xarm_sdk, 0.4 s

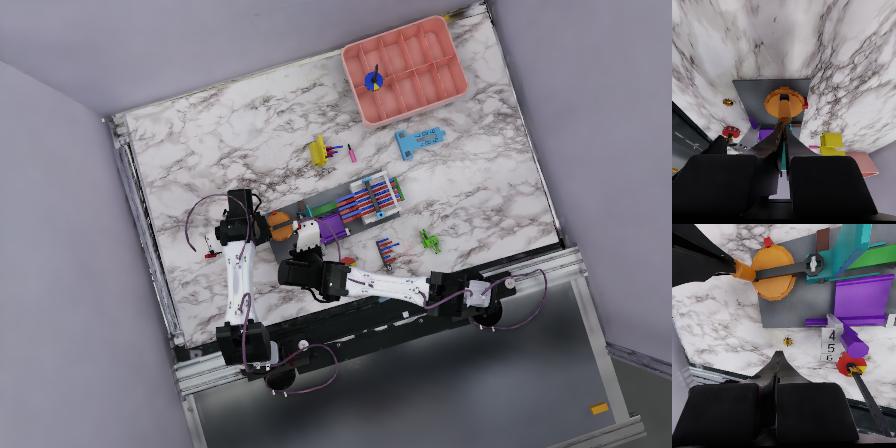R 232 150 101, 49 25 -83, 0 -96 -29, 0. L 337 217 106, 0 4 -100, 100 8 0, 0. Camera 228 49 1462, 5 -1 -100, -29 -96 0
right.set_servo_cartesian([231.8, 150.3, 101.2, -161.0, -28.3, -9.1])
right.set_gripper_position(0)
left.set_servo_cartesian([336.7, 216.9, 106.0, 179.8, -2.3, 94.5])
left.set_gripper_position(0)

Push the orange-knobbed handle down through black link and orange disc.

right.set_servo_cartesian([231.9, 150.1, 101.3, -161.0, -28.3, -9.0])
left.set_servo_cartesian([337.0, 216.9, 94.1, 179.7, -2.2, 94.5])
